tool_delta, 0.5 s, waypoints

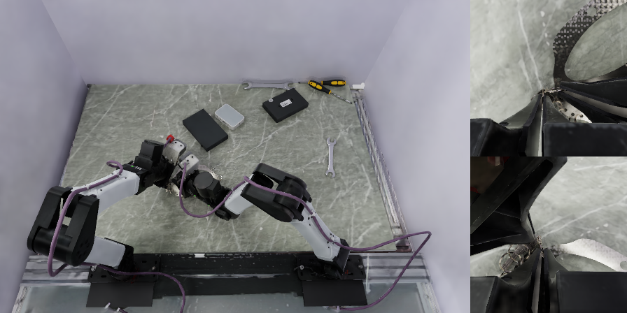R -181 936 464, -78 21 59, 62 14 77, 4. L -208 926 468, 21 80 56, 87 10 -48, 3. Camera 957, 2 86 51, 100 -3 0

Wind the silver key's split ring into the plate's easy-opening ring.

R500500500500500500496 L500501495496518499497
